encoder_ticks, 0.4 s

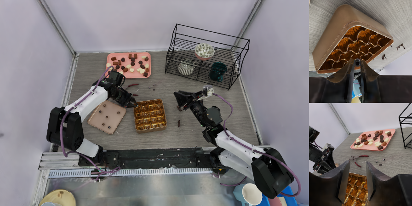R joints 32 57 15 52 0 28, 279 -104 235, 83 54 17, 55 -70 -47, 30. L joints -19 89 61 -43 17 -71, 280 126 109, 21 -38 -90, 71 -57 40, 12. Camera -133 0 939, 45 2 -89, 2 -100 -1
2417,2697,2215,2639,2046,2369,30,1833,3057,2737,1563,2239,1245,12

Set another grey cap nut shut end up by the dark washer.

2434,2738,2223,2689,2057,2383,30,1826,3130,2809,1661,2507,1252,0
